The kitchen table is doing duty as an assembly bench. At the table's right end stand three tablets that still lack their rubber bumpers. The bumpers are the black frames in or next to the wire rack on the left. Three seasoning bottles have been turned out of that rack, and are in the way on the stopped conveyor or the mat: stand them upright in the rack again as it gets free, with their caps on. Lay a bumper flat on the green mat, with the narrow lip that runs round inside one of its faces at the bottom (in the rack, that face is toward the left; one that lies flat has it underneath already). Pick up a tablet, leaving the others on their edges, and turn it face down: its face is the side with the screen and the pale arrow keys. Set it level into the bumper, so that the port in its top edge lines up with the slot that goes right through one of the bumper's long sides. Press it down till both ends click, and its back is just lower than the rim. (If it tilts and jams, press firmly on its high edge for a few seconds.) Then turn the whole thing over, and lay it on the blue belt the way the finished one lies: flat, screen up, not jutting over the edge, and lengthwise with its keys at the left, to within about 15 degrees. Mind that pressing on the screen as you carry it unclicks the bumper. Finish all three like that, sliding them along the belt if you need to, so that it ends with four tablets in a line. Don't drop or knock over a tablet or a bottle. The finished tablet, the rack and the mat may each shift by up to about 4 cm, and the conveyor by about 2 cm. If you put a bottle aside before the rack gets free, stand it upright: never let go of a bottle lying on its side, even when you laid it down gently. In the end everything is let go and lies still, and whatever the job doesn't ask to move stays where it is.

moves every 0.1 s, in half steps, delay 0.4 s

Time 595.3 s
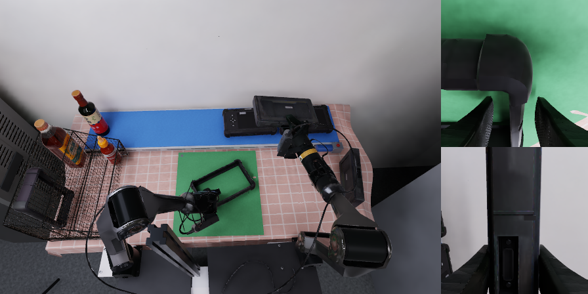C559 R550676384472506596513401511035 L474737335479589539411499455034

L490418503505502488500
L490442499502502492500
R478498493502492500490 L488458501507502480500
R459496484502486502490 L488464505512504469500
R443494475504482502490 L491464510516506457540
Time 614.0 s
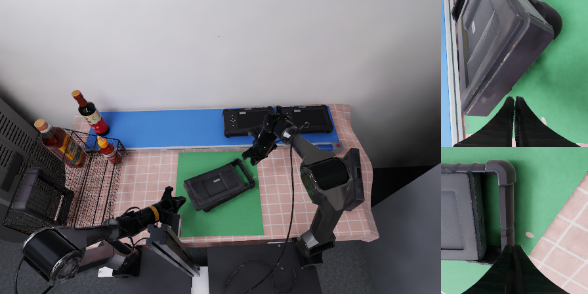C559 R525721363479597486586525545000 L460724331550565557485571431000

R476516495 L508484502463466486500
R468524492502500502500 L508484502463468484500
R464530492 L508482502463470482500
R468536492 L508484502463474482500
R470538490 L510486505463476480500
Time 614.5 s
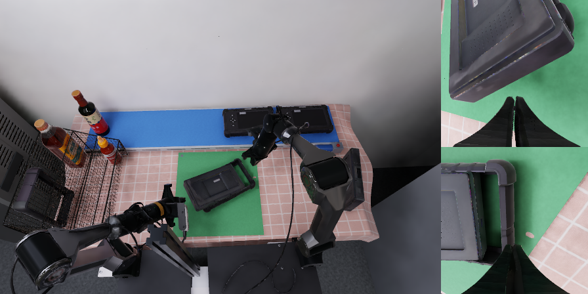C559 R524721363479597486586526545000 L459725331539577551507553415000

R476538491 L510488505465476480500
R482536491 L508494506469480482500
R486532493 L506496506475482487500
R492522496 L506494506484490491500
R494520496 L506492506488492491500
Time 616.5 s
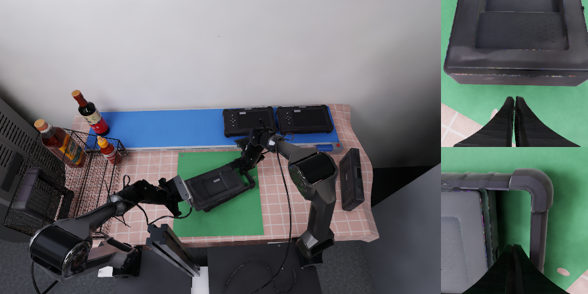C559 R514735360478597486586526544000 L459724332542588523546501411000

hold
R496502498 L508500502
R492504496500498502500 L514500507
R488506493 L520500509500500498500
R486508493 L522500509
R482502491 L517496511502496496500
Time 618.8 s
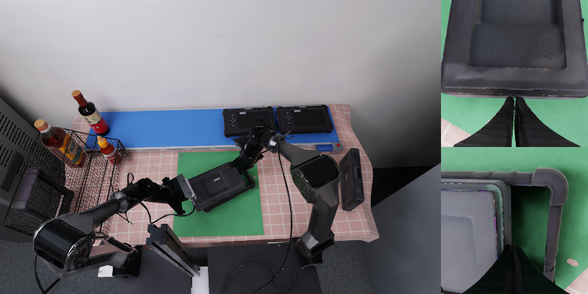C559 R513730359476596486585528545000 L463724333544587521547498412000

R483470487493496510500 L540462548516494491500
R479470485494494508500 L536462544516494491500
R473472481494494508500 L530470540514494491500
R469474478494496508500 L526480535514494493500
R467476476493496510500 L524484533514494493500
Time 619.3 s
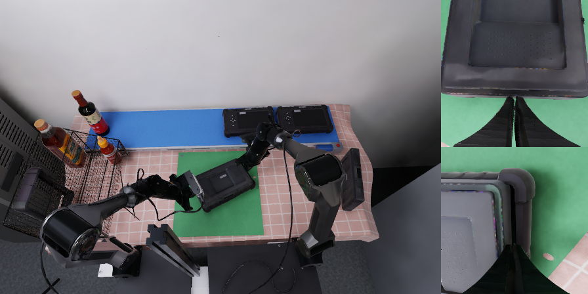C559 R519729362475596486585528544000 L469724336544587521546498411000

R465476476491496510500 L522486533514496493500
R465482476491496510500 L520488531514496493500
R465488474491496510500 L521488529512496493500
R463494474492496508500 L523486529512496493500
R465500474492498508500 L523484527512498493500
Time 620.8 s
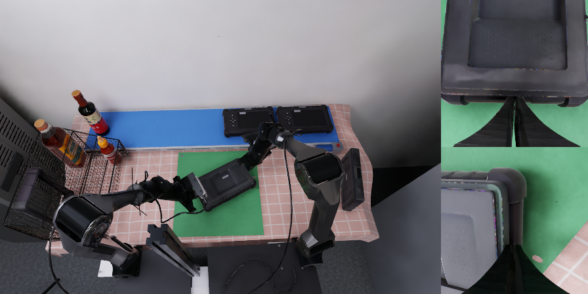C559 R521731363476596487585527546000 L471731337544587521547498412000

R500460500502516494540 L498464500502500504540
R492470498503534490540 L504476502500500506540
R488484495503546488540 L508488502498498508540
R488490493503550486540 L512492503495500510540
R488494495505552486539 L512496503495500512539
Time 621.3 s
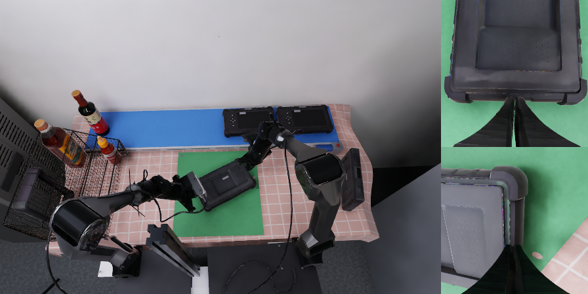C559 R521729363477596487585526546006 L470728337544587522547499412006

R488494497507552486523 L512498503493500512523
R488494497507552486507 L512500505493500514507
R488492497507552486500 L514500505493500516500
R490492497507552486500 L514498505491500518500
R490492497507552486500 L516498505491500518500
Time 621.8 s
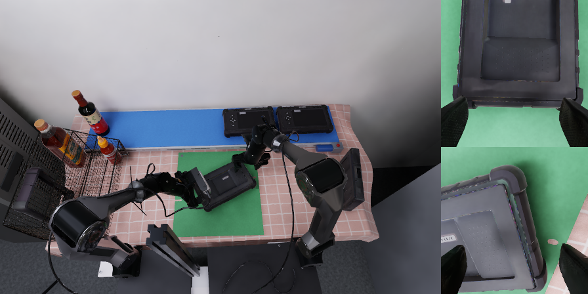C559 R517727360483598493597518518080 L472725339538590520547500412080

R488492497507552488500 L516498507491500518500
R488492499507552488500 L516498507493500518500
R494490504506536492500 L508500502495500512500
R494490504505534490500 L508500502495500512500
R492492502505534488500 L510500505495500512500
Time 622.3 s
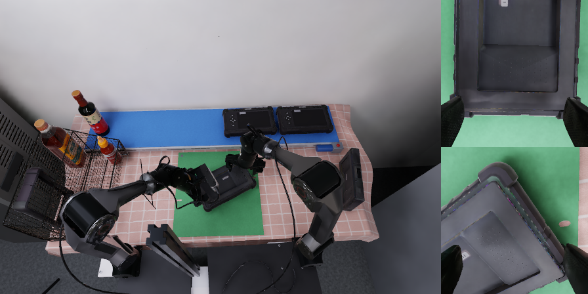C559 R514727358492600500598508484083 L475725340529595514547499412083

R494494502503532490500 L510498505495500510500
R496494500503534488500 L504498502500500506500
R496496500503538488500
R496494500503534488500
R500494502502522492500
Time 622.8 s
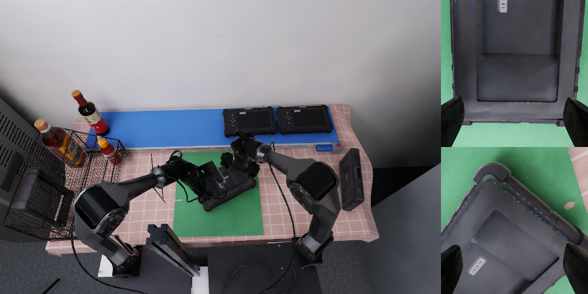C559 R510727357498600505591504459083 L478725342520598509547498412083

R506494504502510494500
R508494506502504494500
R508494506
R506494504
R504496504
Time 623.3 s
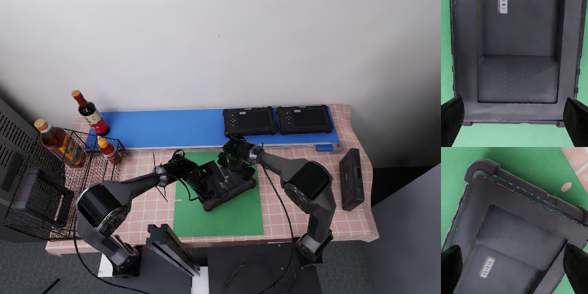C559 R508727356503600505581500442083 L478725342518598508547499412083

R502498502
hold
hold
hold
R504508500 L504508502
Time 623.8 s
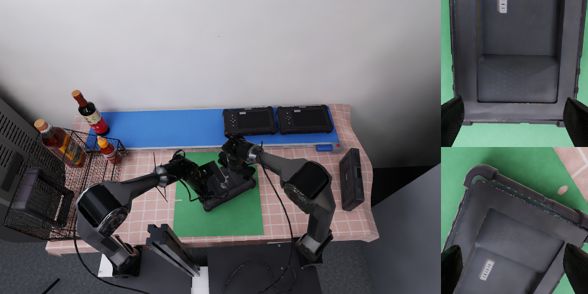C559 R509726356506600506581499441083 L478725342518598509547499412083

R510516501 L508518502
R512522501 L510526505
R514528499 L508532504
R516536495496502500500 L494538492494500506500
R519540489492502496500 L483544479487500509500
R521544483490502493500 L474548469483502513500
R519542479490502493500 L470550464483502515500
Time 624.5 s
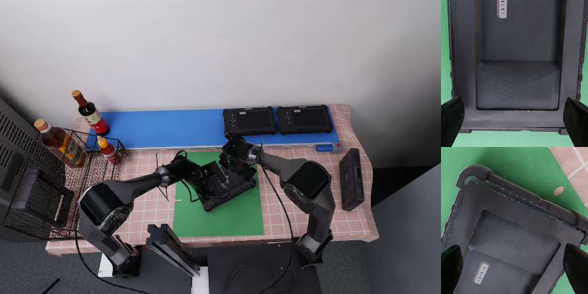C559 R510728356507600505581497441083 L479727342518598510547500411083

R517536481492502496500 L472544468485502513500
R521544475488502493500 L468550462483502515500
R526550471486502491500 L462558456481502517500
R526552469484502491500 L458560454479502517500
R528556467484502491500 L456562452479502519500
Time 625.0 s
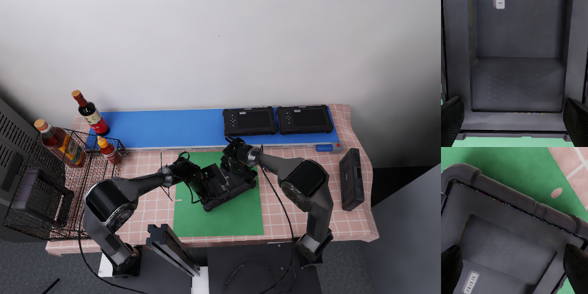C559 R511732355508600504581496441083 L479730342516598508547499412083

R530558466483504489500 L455564450477502521500
R530560464483504489500 L453566447477502521500
R532562462481504487500 L451568445475502521500
R534564460481504487500 L449570443475504523500
R536566458481504487500 L447572441475502525500
R536566456479502487500 L445574439473502525500
R536566456479502487500 L445572439473502525500
R534562460481502487500 L447568439475502523500
R534560460481502487500 L445568441475504523500
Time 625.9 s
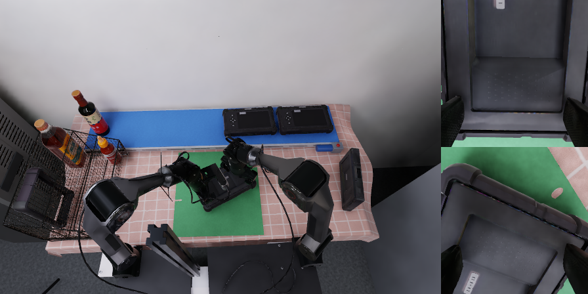C559 R511732355508600504581496441083 L479730342516598508547499412083

R532560460481502487500 L445568441475504523500
R534560460481502487500 L445568441475504525500
R534560460481504487500 L447568441473502525500
R532560460481502487500 L447568441473502525500
R534560460481502487500 L447568439473504525500
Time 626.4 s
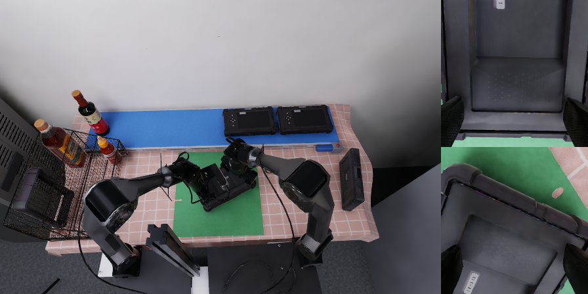C559 R511732355507600505581497441083 L479730342517598508547499412083

R523532475488502491500 L466540460481502515500
R513506491494502496500 L485514481490502507500
R504486502498500500500 L500488496498500500500
R497466512504500504500 L514468509504500494500
R513470515501504518460 L497474490499500480460
R527476517496510536460 L479480471494498466460
R537488514494514546460 L466490452490498457460
R538496510493516552460 L463496444490496453460
R536498508495518552463 L469500442492496454463
R536496508497518552480 L475506445494496454480
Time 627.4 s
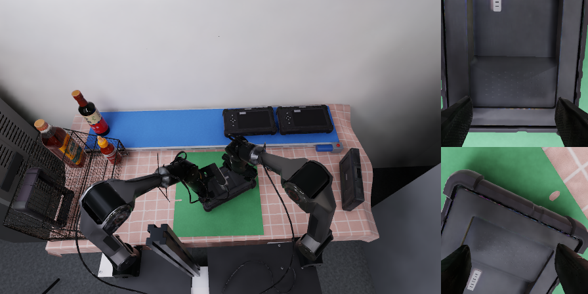C559 R513729356504600504580499440060 L478728340521597507547496412059

R534494508500518548500 L490534465500496468500
R532492506502518546500 L501558486503498480500
R524492507504516536500 L506560500503500490500
R526492505506516538500 L502540504
R532494504506520540500 L500518504
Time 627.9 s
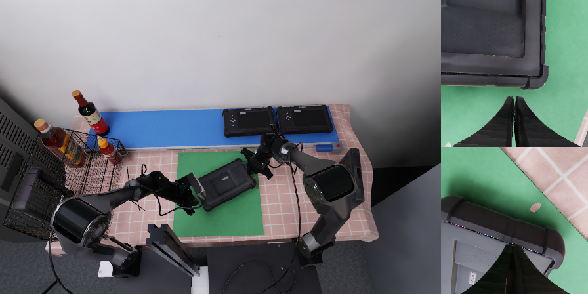C559 R521728357472596497568518429000 L471729328550587501546475415000

R524512503504516532500 L498506500
R512524503505510520500 L496506496
R504532500503506512500 L496506496
R502534500502506506500 L496506496
R506530504502506504500 L498504498
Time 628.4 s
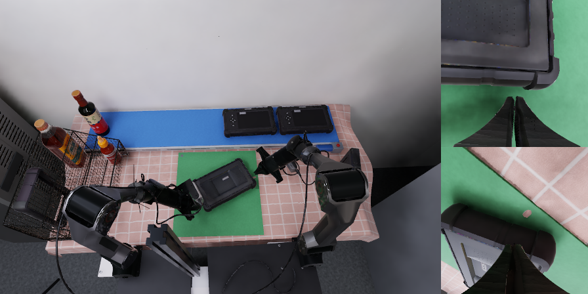C559 R528728357447585502552535422000 L472736328555583503544474414000

R506526502502506502500
R508524502502506502500
R508522502502506502500
R508522502502506502500
R508520500502506500500
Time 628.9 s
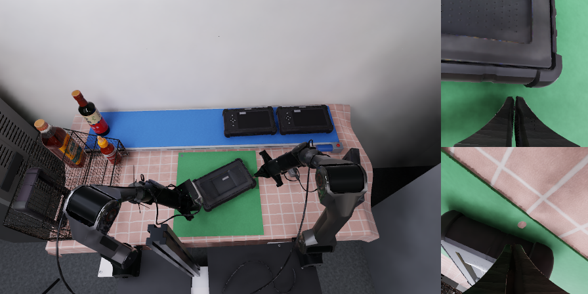C559 R527733357440580504548539421000 L471737328555584503544474414000

R508516500502506500500
R508510500
R508508500
R508506500
R508506500
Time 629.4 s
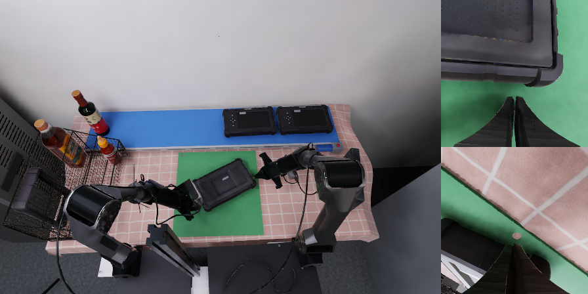C559 R527736357439579505546541421000 L471737328555584503544473414000

R508506500
R506506500
R504504500
hold
hold
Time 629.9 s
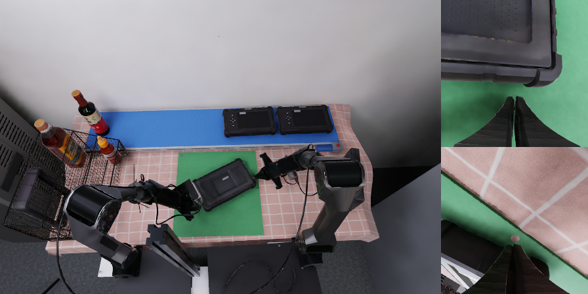C559 R528737357439579506546541421000 L471737328555583502544473414000

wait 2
R492500498 L506500502
R486500497 L512500507
R482500495 L517500511500498502500
R478498495 L521498515
R475494485496494504500 L523490521502496498500
R473490477492492508500 L521486525504496496500
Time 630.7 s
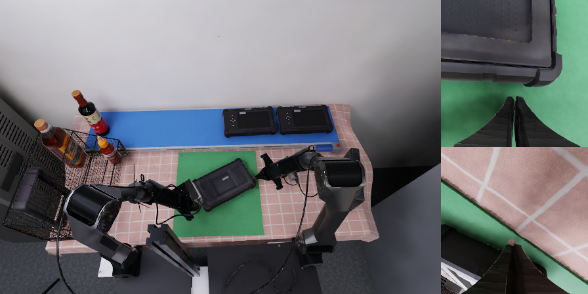C559 R528738357439579507544541420000 L471737327555583502544473415000

R470486468489490511500 L521480527506496494500
R466484460487486513500 L523476525506496492500
R464486456487486513500 L529470530507496490500
R457484446485482517500 L532466536509494486500
R453464443485482515500 L524446531509492488500
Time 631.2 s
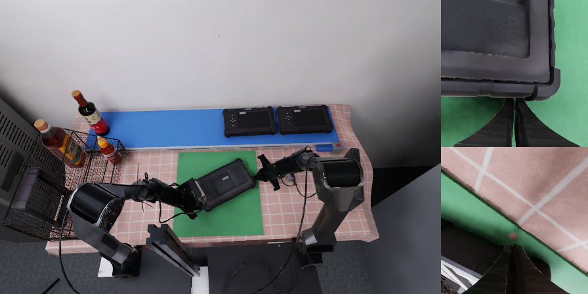C559 R525738355438578505545541420000 L474737328555583501544472415000

R449444439485484515500 L515428529509492490500
R445428437485484515500 L509412526511492491500
R443420435485482515500 L505404524513494491500
R439422447485480513500 L502408532513496491500
R436424461487480513500 L502412542511496491500
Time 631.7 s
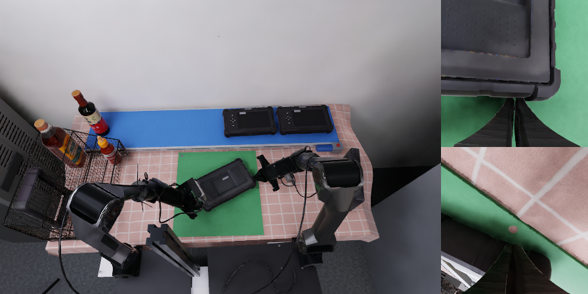C559 R524736355437578504544540420000 L474736328555583502546471416000

R435424473487480513500 L502414548511496489500
R433424475489480513500 L501414552511496489500
R431432484489480511500 L497422562513496491500
R426438492489480511500 L494430572513496491500
R424444500487480511500 L492434578513496491500
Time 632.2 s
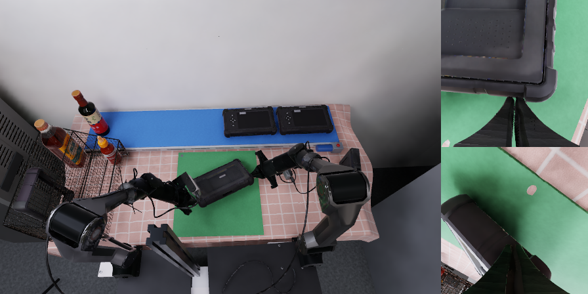C559 R521727354438578505543539418000 L470725330555583504548472417000

R422450500485480511500 L490438582512496493500
R420462498486480509500 L490452582510496493500
R422474492486482509500 L492464576510496495500
R427484484486482509500 L496470568510496495500
R435488471486482509500 L505474554512498495500
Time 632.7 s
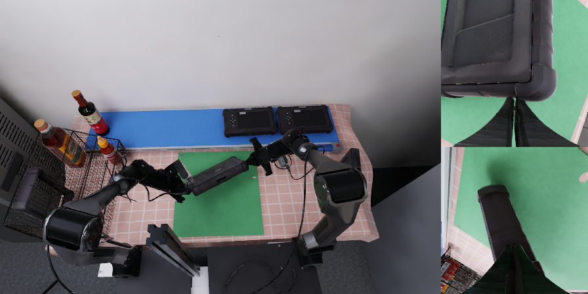C559 R516718363437578506543541419000 L465717337557582504547471417000

R438492465486480507500 L507478548512498495500
R438494463484480507500 L510480547512498495500
R438496463484480507500 L510480547510498495500
R440496459484480505500 L510482545510498495500
R442496455484480505500 L512482541510500495500
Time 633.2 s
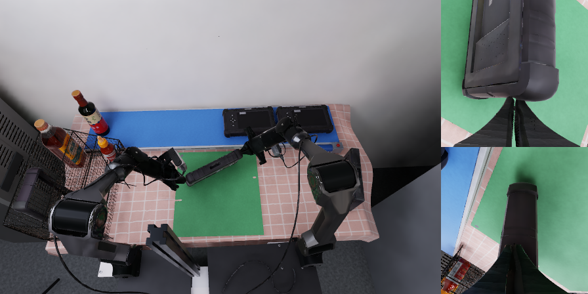C559 R511715372437577506543541420000 L460714346557582504547470417000

R442498455484480505500 L514482539510500495500
R440498455484480505500 L514482539510500495500
R442496451484480505500 L516480535510498497500
R447496445484480505500 L519480529508498494500
R449496441484478505500 L521480525508498494500
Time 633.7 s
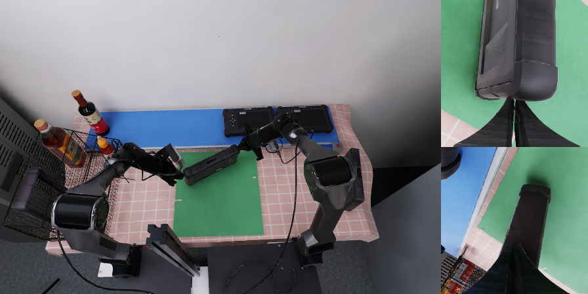C559 R509715376436577506542541419000 L458714350558582504547471417000

R449496439484478507500 L521480525508498494500
R449496439486478507500 L521480523508498494500
R449496439486478505500 L521480523508498494500
R449496439486478505500 L523480523508498494500
R449496439484480507500 L523480523508498494500
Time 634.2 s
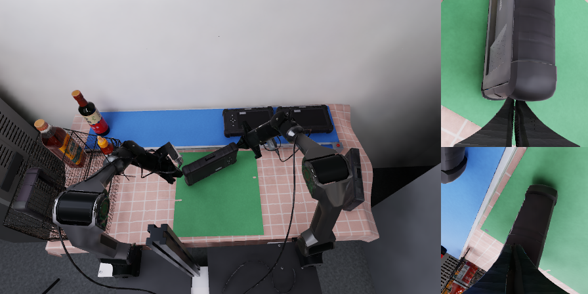C559 R508715378437577506542541419000 L457715352557582504547471417000

R449496439484480507500 L521480523508498494500
R445496447486478505500 L518480531508498494500
R440496453486478505500 L514478537508500494500
R452496463488482503500 L509484528508500496500
R467498470490486501500 L505488518506502500500
R481498477494488500500 L502492508506504502500
R493500488498492498500 L496496502504504502500
R502502500502496496500 L490502497502506504500
R513504511504500494500 L484506493502508508500
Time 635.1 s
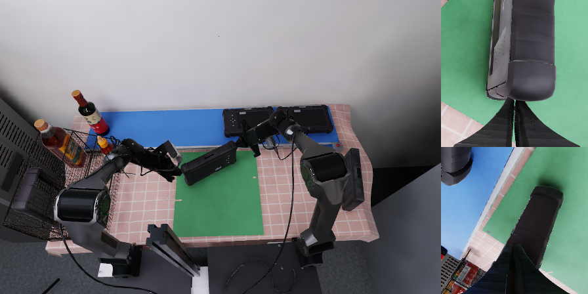C559 R507715380437577506542541419000 L456715353557582504548471417000

R536490508511496491500 L473478489503506510500
R556474503515492489500 L461450486505502512500
R570464500517490489500 L457430486507500512500
R569460482521488487500 L480418505511498517500
R564464463523484485500 L505414522515496519500
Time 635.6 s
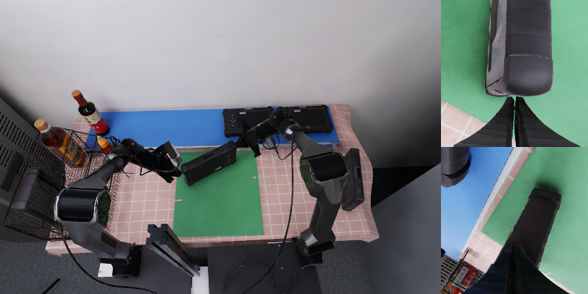C559 R507716380438578506544541420000 L455715352556583502545472416000

R560466455523482485500 L518414531515494521500
R558468455525484485540 L542432534513496521540
R558468457525484483540 L558450537511498519540
R556470455527484483540 L570464540509498518540
R558470457527484483529 L574484544507498518531
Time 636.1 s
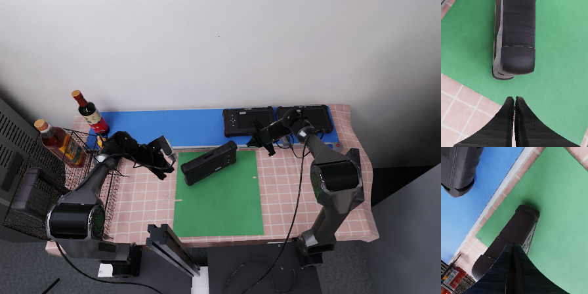C559 R521711378443582512551546428000 L451703352547588505547480414000

R558470459527484483515 L576498546509496518517
R558470461525486483505 L576506548509496518506
R540478472519490487500 L552502537509496513500
R536480470519490487500 L556502539511496511500
R540478464519488485500 L564506539513496513500
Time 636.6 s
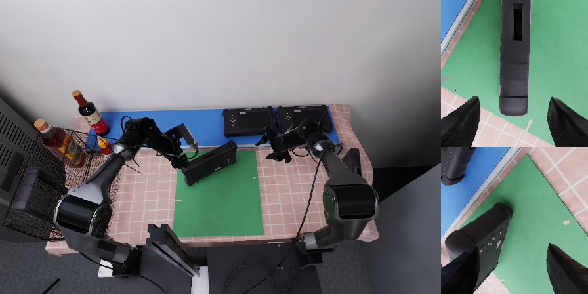C559 R532706368449584520562552441057 L464696358534594508548490413059

R548474458523486483500 L578510544513496515500
R534480470517488487500 L558504535512498509500
R536480466519488485500 L533496524510498503500
R538478462519488483500 L513488515508498500500
R540476460521488483500 L507486514508496498500
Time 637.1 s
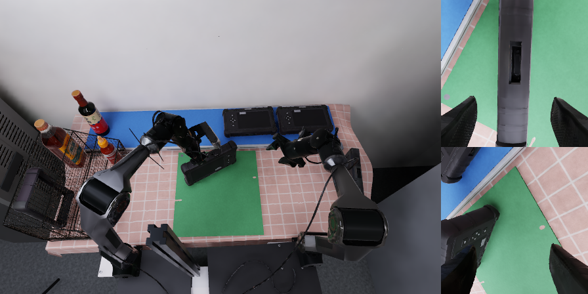C559 R542702362455584529570554453060 L476700363522597509548497413061

R530482469515490487500 L505486512508496498500
R523484473513492487500 L507486510506498498500
R519486475511492489500 L507488510506500498500
R519486477511494489500 L506490508
R517488479509494490500 L502496504
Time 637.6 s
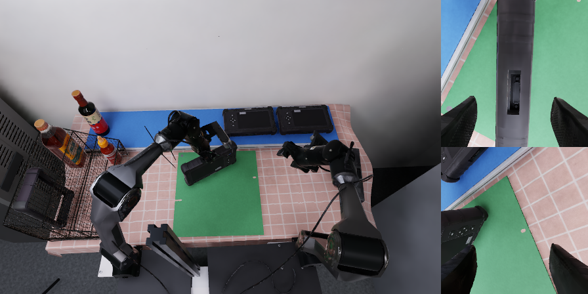C559 R550698356460584538577553464060 L481702366518598511549501413061

R513490481509494490500
R513490483509494490500
R511490483509494490500
R513490483508494492500
R509492486504496494500
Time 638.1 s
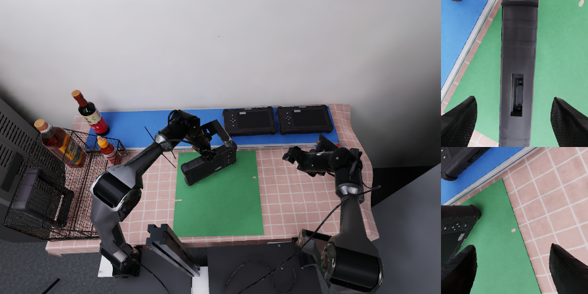C559 R554696352464583542581550470060 L482700367518597513549503413061

R503494490502496496500
R498492494
R498494494
R498494494
R500494496
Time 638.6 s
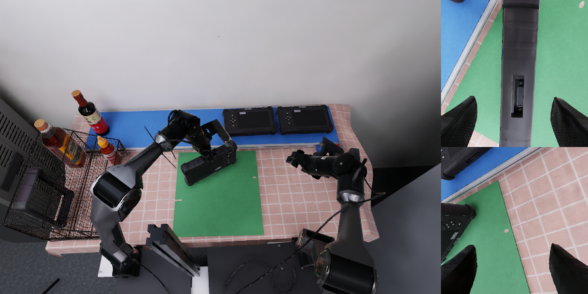C559 R556695350466583545584548474060 L482700367519597514549503413061

R500496496
hold
hold
hold
hold
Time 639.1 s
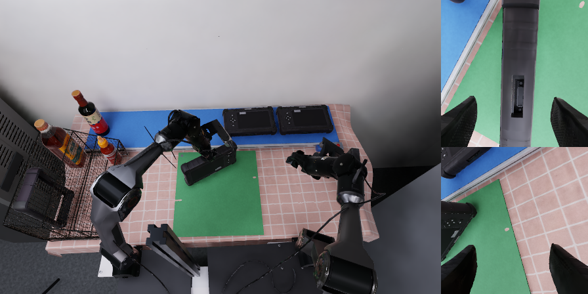C559 R556695349466583545584548475060 L482700367519597514549503413061

L504516500496502502500
L508534502490502505500
L508548502490504507500
L506554498490504507500
L502554494492504506500
L500556496494502504500
L498542496
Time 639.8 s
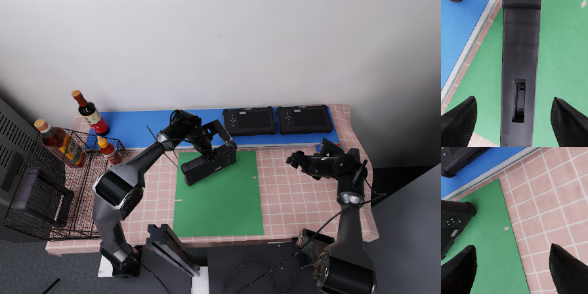C559 R556695349466583545584548475060 L483703368518598512549502413061

L498528496
L500514494
L500510494
L498510494
L498510494
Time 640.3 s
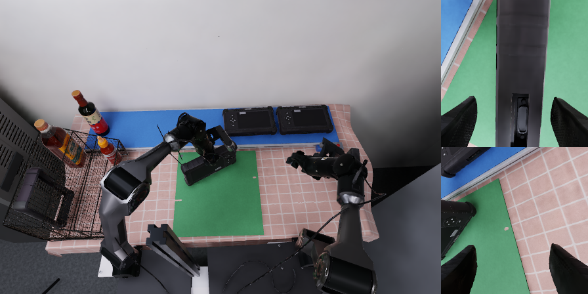C559 R556695349466583545584548475060 L483711368515598509549500413061

L500508494498502500460
L500506496498500500460
L500504498498500500460
L500502500500500500463
L500502500500500500463
L500502500500500500463
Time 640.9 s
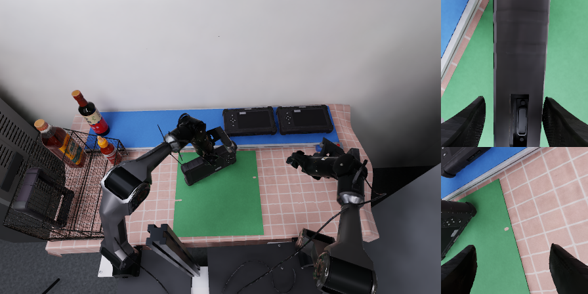C559 R556695349466583545584548475060 L483713368515599508548500412042

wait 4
L496468496502500498490
L494436494506500496490
L491408487510498493490
L489380485517496487490
L494390494519498487490
L500416504517498489490
L504442508512496493490
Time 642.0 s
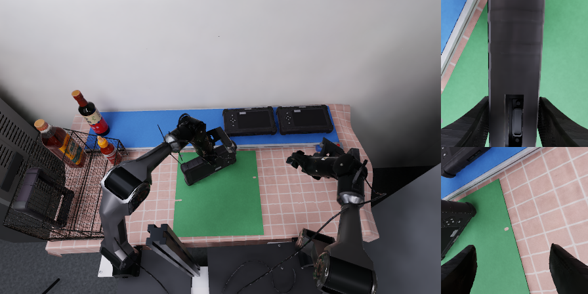C559 R556695349466583545584548475060 L483712367514599507548499412037

L504452508510496493490
L504450508510498493490
L503452510510498493490
L504456508510498495490
L502466506508498494490
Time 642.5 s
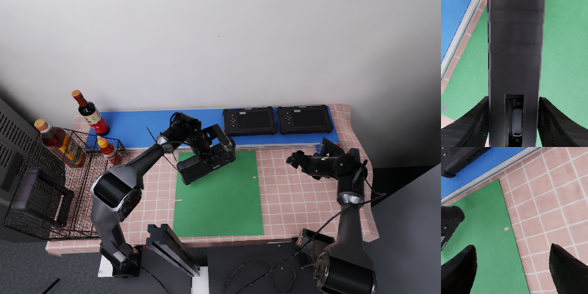C559 R556695349466583545584548475060 L481703364517598510547501412037

L502482504
L500494502
hold
hold
hold
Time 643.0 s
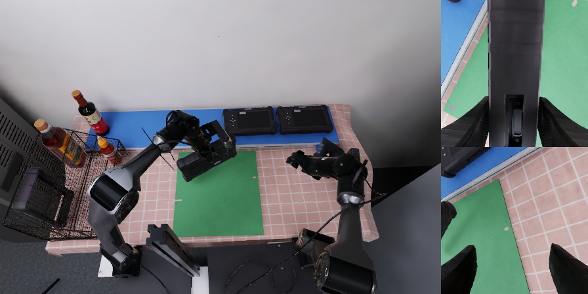C559 R556695349466583545584548475060 L482698365519597514548503412037

L498498506498486492490
L495494510497472482490
L493490512495462474490
L497488514496458470490
L499490516496458468490
L501490518496458468490
L501490520496458468490
